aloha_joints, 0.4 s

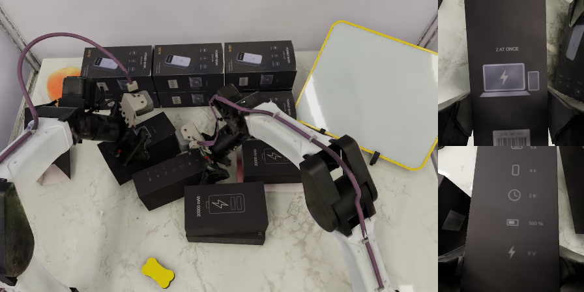R joints 33 136 108 -54 -57 -76, 329 61 57, -39 75 -53, 90 44 -4, 59. L joints -3 103 72 -33 36 45, 392 203 93, 32 -61 -73, -85 -53 7, 75. Camera -14 -11 850, 46 2 -89, 1 -100 -2
[-0.055, 1.793, 1.253, -0.572, 0.622, 0.783, 0.86, 0.570, 2.368, 1.891, -0.944, -0.988, -1.328, 0.68]

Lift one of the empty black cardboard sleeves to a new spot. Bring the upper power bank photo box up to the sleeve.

[0.053, 1.736, 1.465, -0.925, 0.587, 0.892, 0.84, 0.562, 2.367, 1.988, -1.036, -1.014, -1.339, 0.52]
